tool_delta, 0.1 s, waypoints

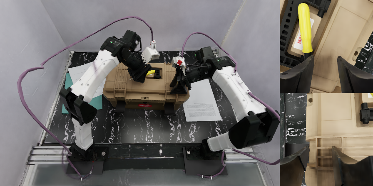R 146 607 386, -86 51 0, 8 12 99, 41. L 0 595 441, 59 80 11, 34 -12 -93, 40. Camera 846, -1 86 51, 100 2 0

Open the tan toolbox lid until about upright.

R522522492497512489499 L529468505514506502499
